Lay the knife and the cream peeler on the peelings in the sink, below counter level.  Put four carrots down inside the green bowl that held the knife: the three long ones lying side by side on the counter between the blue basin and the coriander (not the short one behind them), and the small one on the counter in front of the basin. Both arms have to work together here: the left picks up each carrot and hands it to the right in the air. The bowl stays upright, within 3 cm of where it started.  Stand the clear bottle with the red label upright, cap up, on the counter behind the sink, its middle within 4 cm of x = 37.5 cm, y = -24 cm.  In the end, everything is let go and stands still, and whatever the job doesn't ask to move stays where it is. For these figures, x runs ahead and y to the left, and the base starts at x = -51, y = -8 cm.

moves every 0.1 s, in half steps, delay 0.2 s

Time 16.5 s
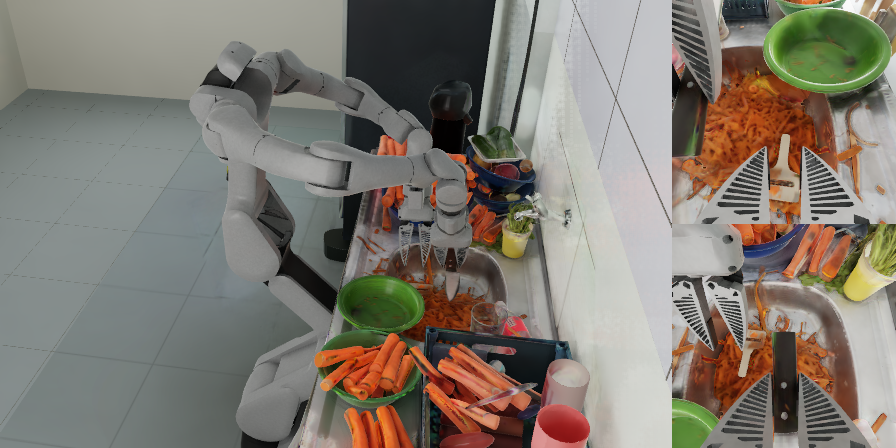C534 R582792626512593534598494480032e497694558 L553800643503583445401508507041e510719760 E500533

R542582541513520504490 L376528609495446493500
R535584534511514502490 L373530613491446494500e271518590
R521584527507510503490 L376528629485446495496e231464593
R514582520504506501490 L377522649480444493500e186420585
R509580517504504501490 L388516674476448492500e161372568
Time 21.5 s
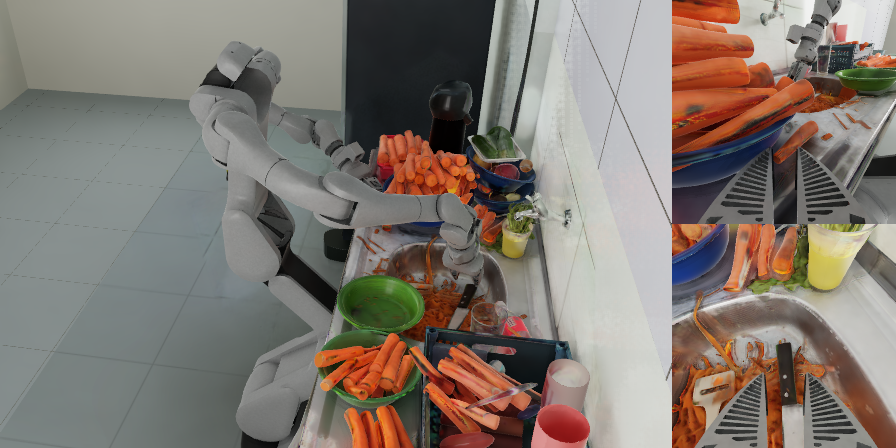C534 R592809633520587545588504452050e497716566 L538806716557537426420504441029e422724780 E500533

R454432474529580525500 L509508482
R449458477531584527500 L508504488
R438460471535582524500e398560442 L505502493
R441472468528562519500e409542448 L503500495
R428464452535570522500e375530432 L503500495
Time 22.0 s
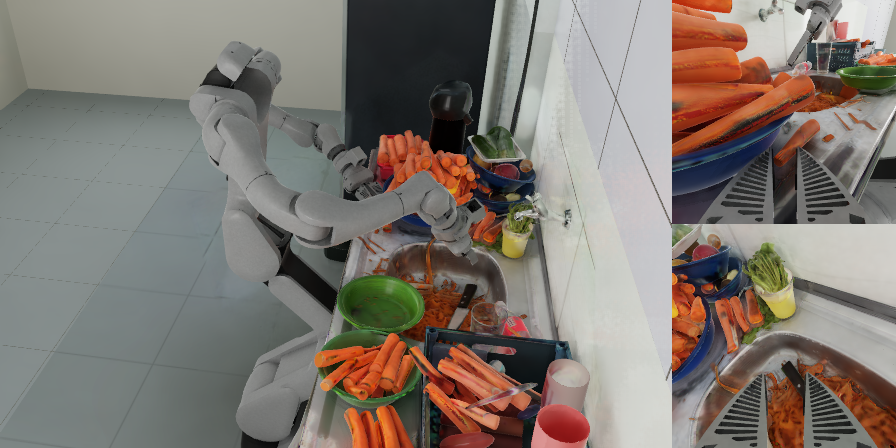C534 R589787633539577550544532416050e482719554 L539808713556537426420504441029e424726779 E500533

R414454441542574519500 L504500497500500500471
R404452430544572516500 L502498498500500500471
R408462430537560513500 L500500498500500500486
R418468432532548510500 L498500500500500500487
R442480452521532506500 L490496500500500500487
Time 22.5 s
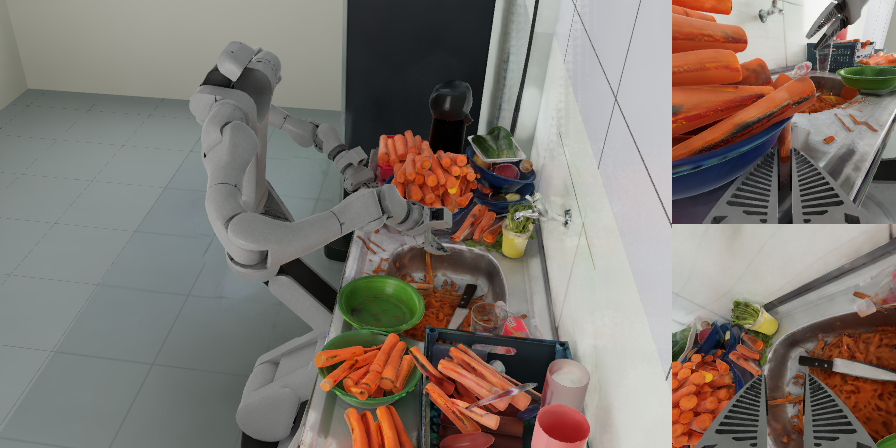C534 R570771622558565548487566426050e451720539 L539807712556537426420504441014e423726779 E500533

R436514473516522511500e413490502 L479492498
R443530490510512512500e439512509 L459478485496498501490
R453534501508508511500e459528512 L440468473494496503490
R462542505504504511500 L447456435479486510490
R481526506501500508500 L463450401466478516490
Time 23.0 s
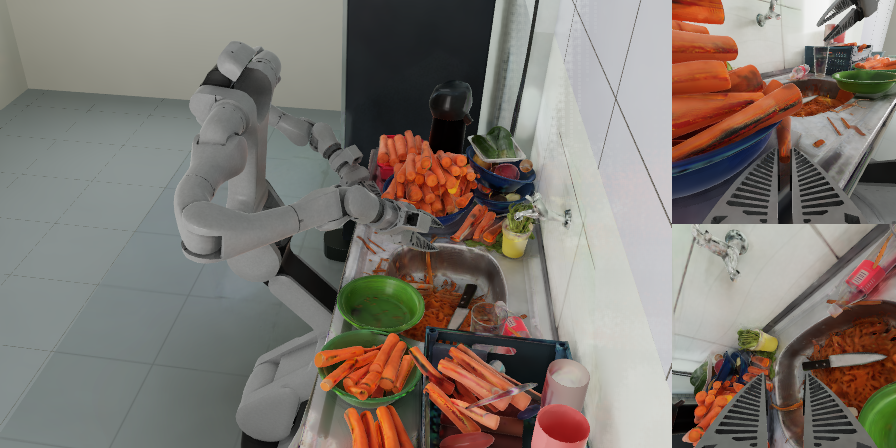C534 R564765614566560545476573437050e433715536 L533803709557535426420503440014e418724778 E500533

R496502503e499544514 L487446384463474519490
R499496504e497556519 L503446384465474521490
R501494506 L521450382469474520490
R501496504 L535456382471476520490
Re498548521 L550456385475478517490
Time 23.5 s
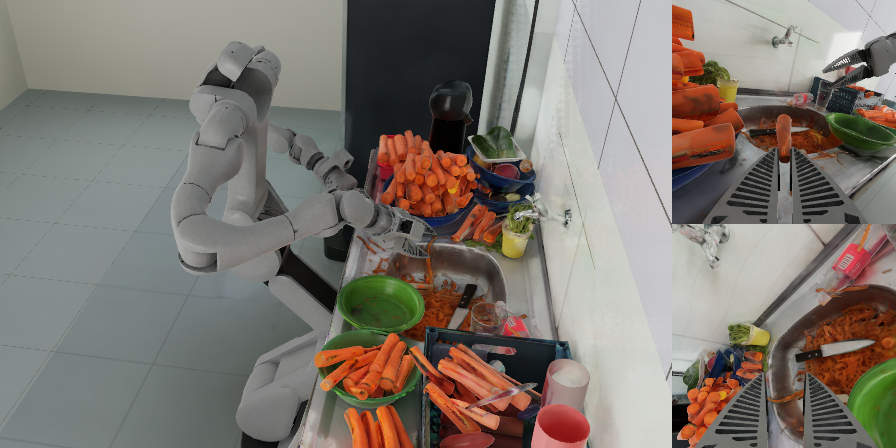C534 R562768615564562545473573437050e431723539 L530791680568525431437471428014e407726769 E500533

Re497564529 L560456387479478516490
R502494502 L569458390483480515490
L576460392484482513490
Re499532516 L582462393486482513490
Re497536519 L588462394488482512490
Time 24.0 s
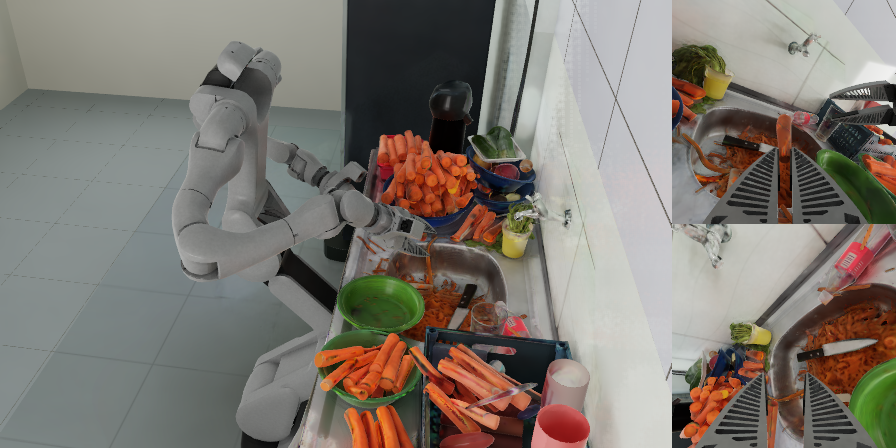C534 R562768615564562545473573437050e431729541 L543783650576525440459448425014e411745752 E500533

L582464407490484512490
L574472419490486510490
L553480443493492507490
Re497510507 L528490474e534516475
L517494481498498502490
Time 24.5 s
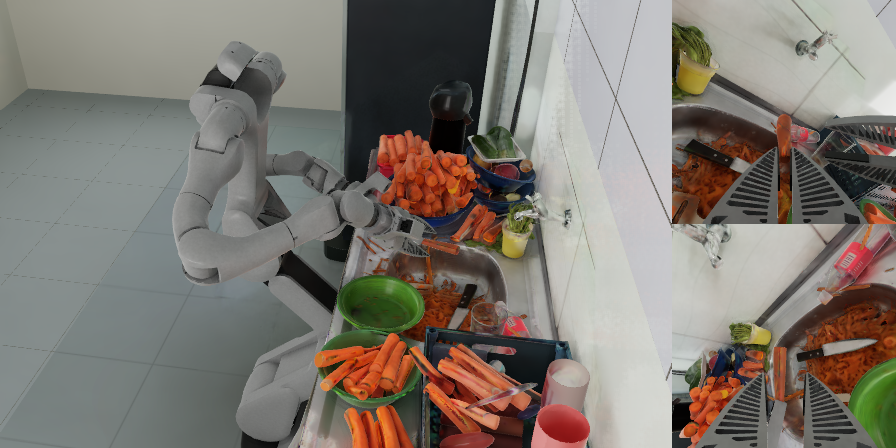C534 R562768615564562545473573437050e431732543 L560777629580529448474439425014e425762729 E500533

L510498486
L505498493
hold
hold
hold
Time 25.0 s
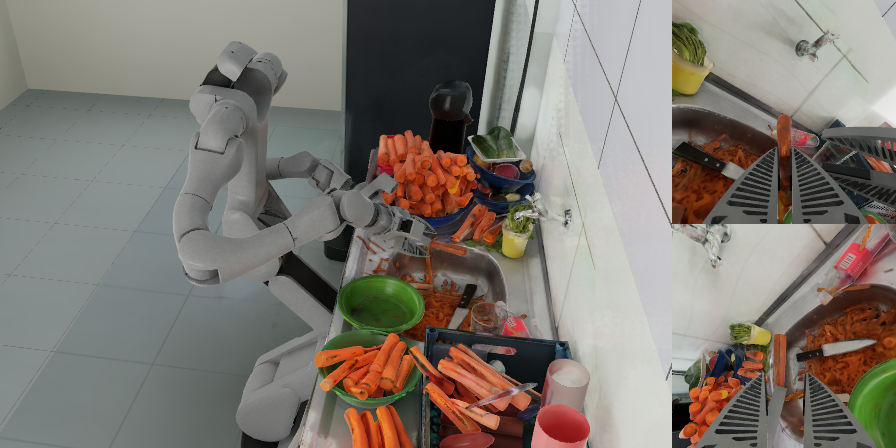C534 R562768615564562545473573437050e431734544 L562776626581530449476438425014e429764725 E500533

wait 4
R505508507503502495500
R513514514507504493500
R522530530511506492500
R534542540512508490500
R544532539511508492500
R545526532507504495500
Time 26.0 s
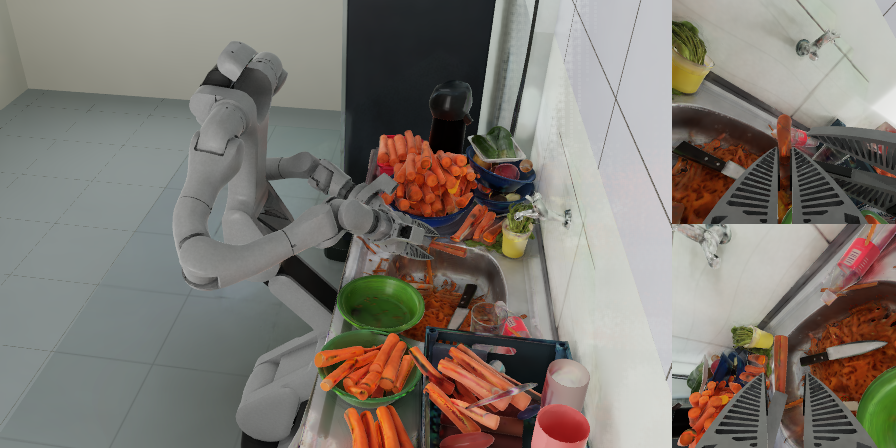C534 R566774619570556545476577441050e430739548 L562776626581530449476438426014e429764725 E500533

R536512520504502497500
R525504512
R513502506
R505502503
R498502502502500500460
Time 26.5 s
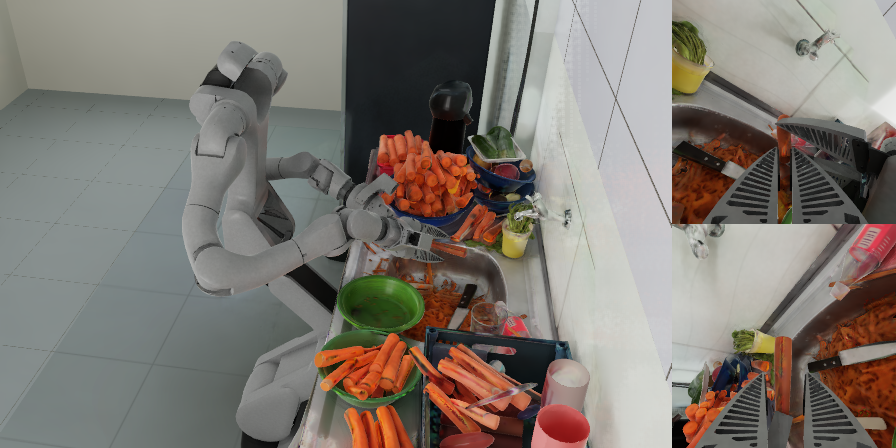C534 R573778623572553545477580444050e434746553 L562776626581530449476438426014e429764725 E500533

R496502503502500500460
R496502503500500500470
R496498503500500500474
R497498505500500500474 L498500500500500500520
R497498505502500500474 L498500502500500500520
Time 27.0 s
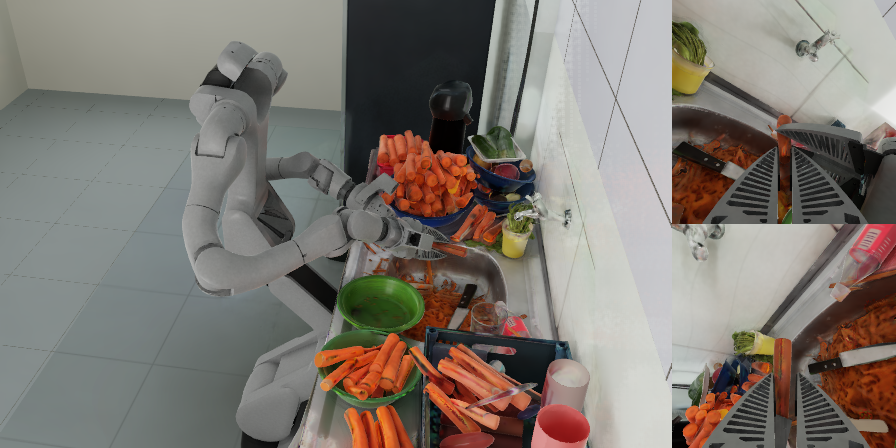C534 R573778623572553545477580444027e434746554 L562776626581529449476438426014e429764725 E500533

R499498504 L489496508500500500517
L480492514
R492502487494494499490 L462492536510508498500
R483504477487488496490 L449490552518518497500
R458518449470476491490 L473510552536538495500
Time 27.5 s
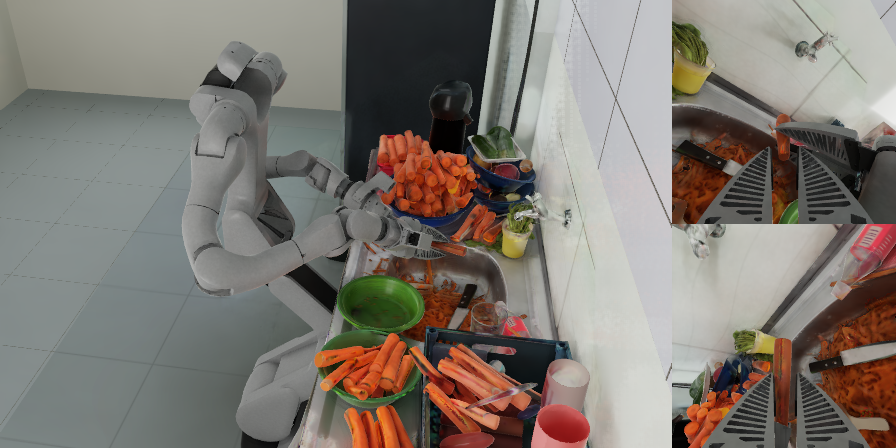C534 R573777623572552546478579443027e432743551 L558775630580530448474440425032e431763730 E500533

R437528424455466488490 L502530542550554493500
R416544412444458492490 L527528536557560489500
R405552406438454495490e460434471 L539528533557560489500
R399558405433454502490e470470491 L548526540559558489500
R392564410435458510490 L554522549561554491500e740372598
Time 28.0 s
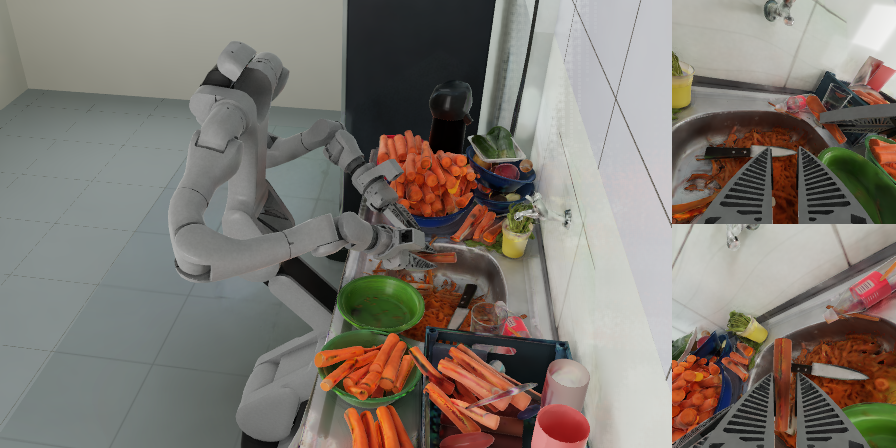C534 R561777604566562543510550414027e427727541 L557782640554551434438471427032e455757749 E500533

R402560423437462510490 L556516551562550493500e737308592
R406566430437466512490e494492499 L581512574567546488500
R425568455453472509490e491512506 L590498577566544486500e686270502
R451562475468480504490 L586488569567546488500e663264459
R468548492484488503490 L593480572571548489500e647258418
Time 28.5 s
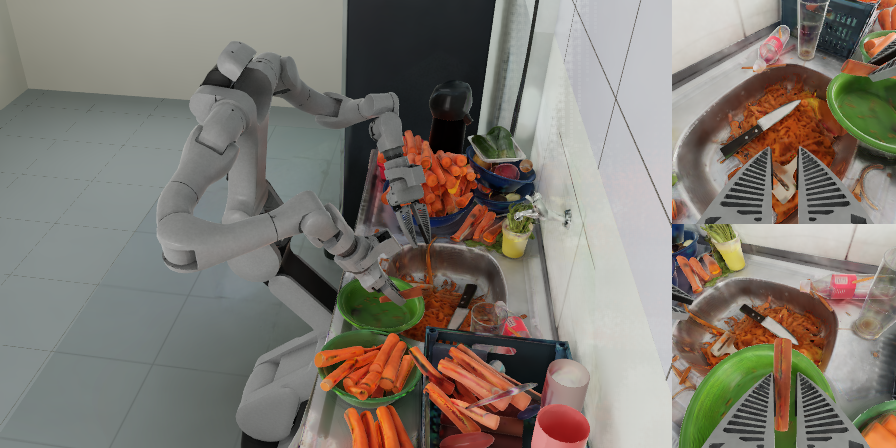C534 R540792584551584520537500407027e422722540 L561792647525581447409502459032e505725760 E500533

R476536500493494503490 L597474573575552488500e630256378
R488520500 L601468575581554487500e604256340
R494508503e497516507 L603462574585558486500e575266303
Re499516506 L607454574589560485505e541290275
L607450570587560484505e506332259
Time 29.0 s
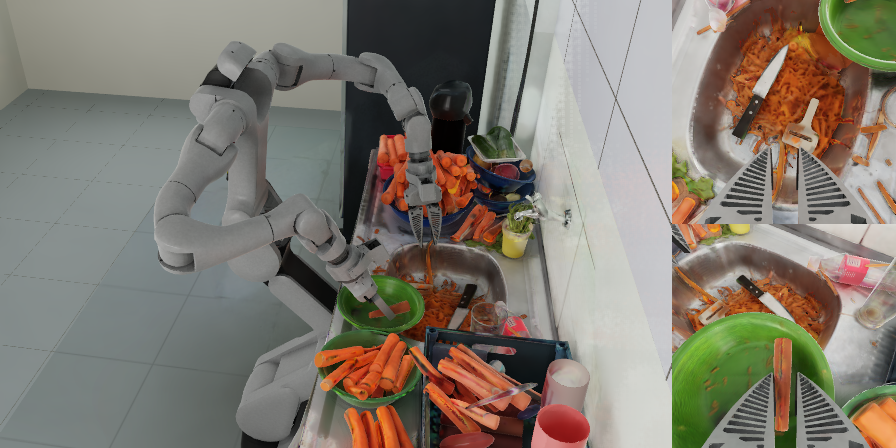C534 R535799583549586516542493410027e420723541 L567798658512598483401512498032e528688737 E500533

L599448553583556485500e474388265
L582452523571552489500e455452291
L547476503554544494500
L533490504546536497500
L519498505533524500500
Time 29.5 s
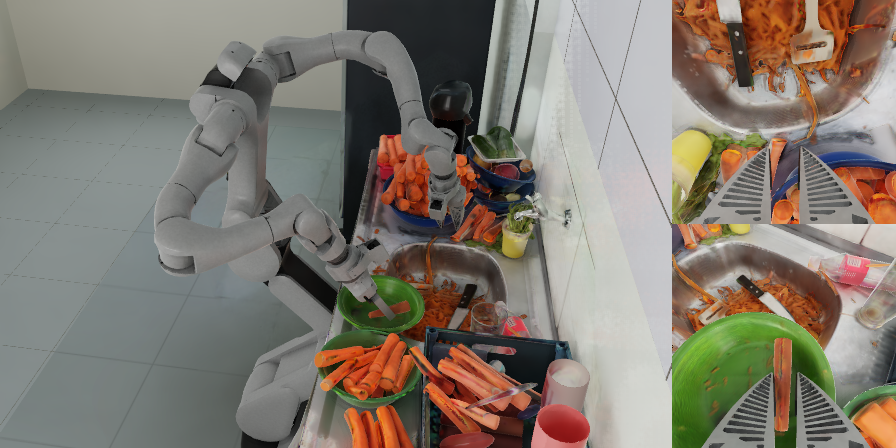C534 R535799583549586516542493410027e420725541 L585792673523589540411502546036e528666693 E500533

L509502494518518501500e469514441
L504502497508508501500e479502465
L504496489
L501500496
hold
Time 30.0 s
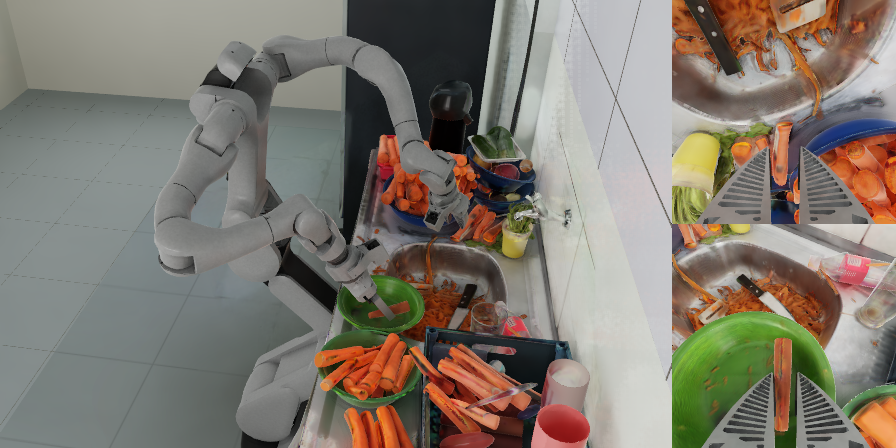C534 R535799583549586516542493410027e420725541 L589792675529581551418494557036e522670678 E500533

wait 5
R502510498 L503508504
R504518497502500502490 L506514509502502500500
R506524497 L510532521504502501500
R509528494504500499490 L515546528505502503500
R507524497e496518509 L518554531
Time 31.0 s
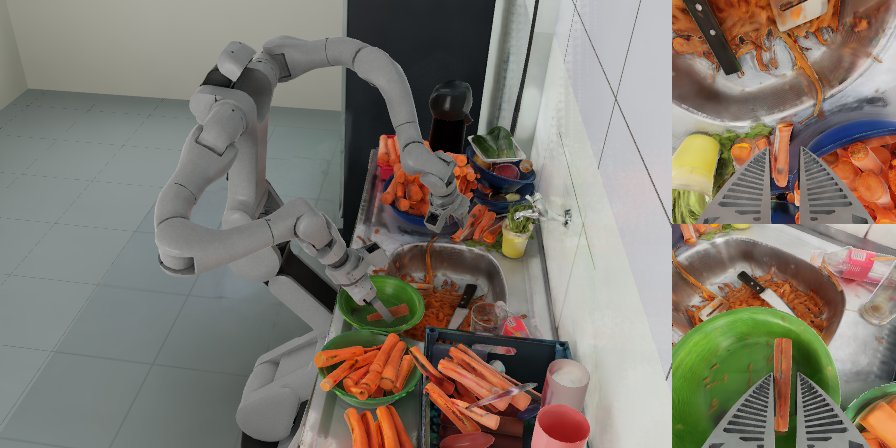C534 R535802583548586517543494410027e419726542 L590795677529580552418493557036e522672678 E500533

R504516497e498522511 L518554533
R504502497502502500514 L514546532e504534497
R501498496502500500510 L511538526e499528496
R499486494500500500509 L508524509
R495476495 L503518507
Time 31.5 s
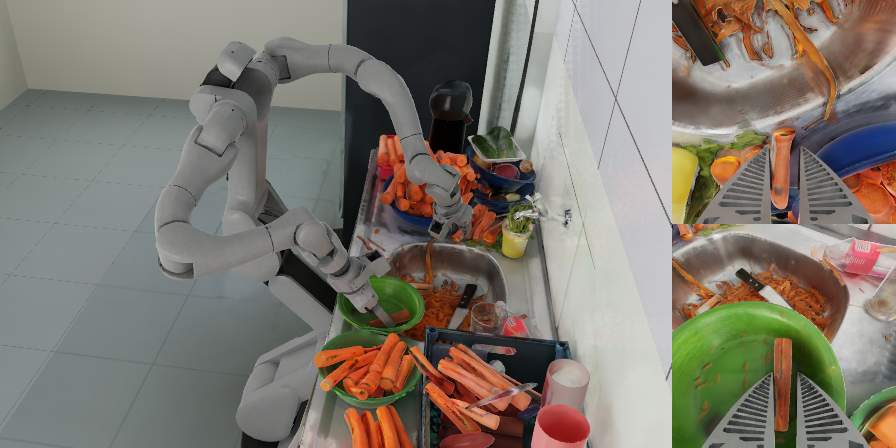C534 R535806583548586519543496410034e419728543 L594806684529580553419492557036e524680678 E500533

R490448502506504501500 L501508506
R489426508513506502500 L501502504
R518428539537518503507 L500500502502500502464
R549436568558530504507 L500500500502500500464
R582438570565540502511e531512500 L500500498500500500481
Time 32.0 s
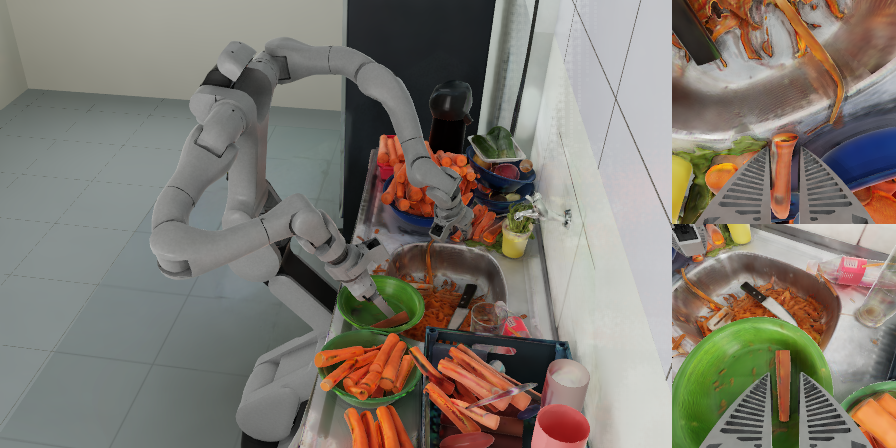C534 R534793587547584528538509408038e420729543 L594808685528580553418491557020e524682678 E500533

R597438573570544503508e527512503 L500500500500500500482
R599440563565548512511 L497488496500500500482
R603432560562548517508 L497478494500500500482
R599428543552542515510 L492450481496508501490
R590430534546536516507 L486428468492514501490
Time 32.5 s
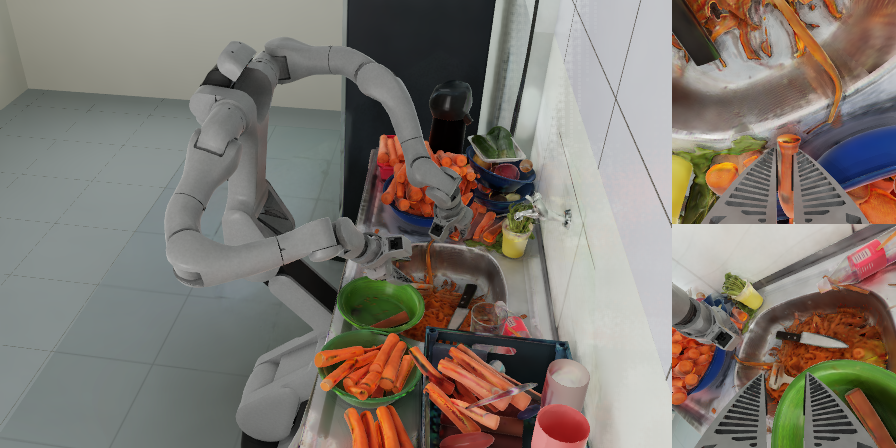C534 R553780609555564554499565424054e428734545 L594807685529580553419491558019e524677680 E500533

R565446520531526513506 L482426438478532500490
R546460508518516507500 L478436415467548500490
R523480502509508502500 L465444411464554503490
R511492496 L464450405462558503490
R505498495 L453452401462558503490
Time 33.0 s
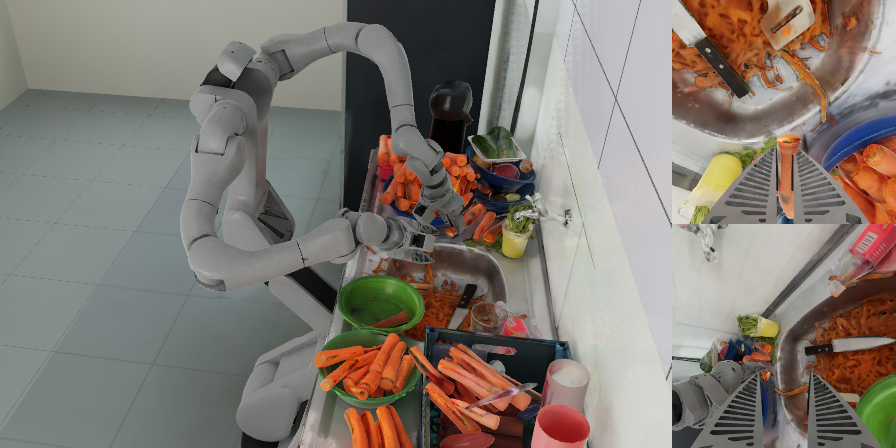C534 R565770615559556558479580444062e436738547 L587793666540589523443504582019e524656693 E500533

R503498495 L444452398462556503490
R503498495 L439454402464552503490
R503498495 L437454402466550502490e497486584
R504498497 L441460413470544502490e501498569
L445468425472536503490
